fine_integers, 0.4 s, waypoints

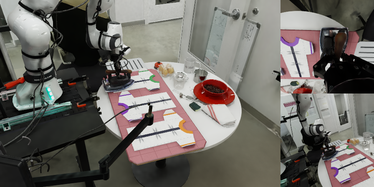R 449 188 105, 0 1 -100, 17 98 1, 26. Camera -33 -1011 894, 38 71 -59, 88 -47 0
44938,18818,10505,2722,31261,217,2628

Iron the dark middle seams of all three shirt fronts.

48665,17953,8844,2689,31319,163,8
